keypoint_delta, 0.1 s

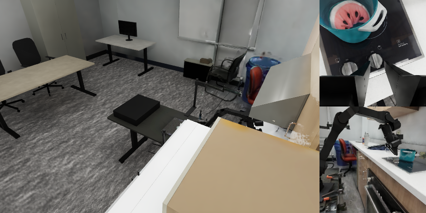R 820 1216 1289, 20 89 -41, -78 -10 -62, 28. Camera 1473, 0 55 84, 100 0 0

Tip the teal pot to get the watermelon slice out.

R477496491551472498536500507
